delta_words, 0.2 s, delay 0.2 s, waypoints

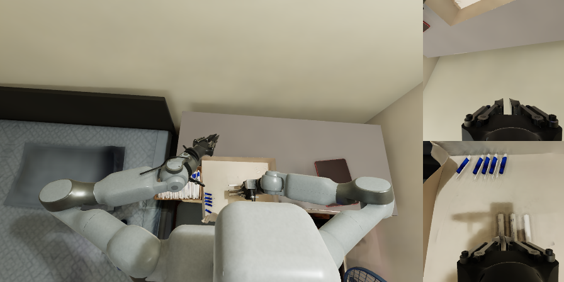R 148 1275 198, -37 93 -3, -6 0 100, 9. L 27 921 382, 53 50 69, -84 22 49, 13. Camera 1289, 1 93 36, 100 -1 0

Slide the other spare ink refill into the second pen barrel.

R down 4 tipaway 0 open 11 L right 0 tipaway 0 open 2
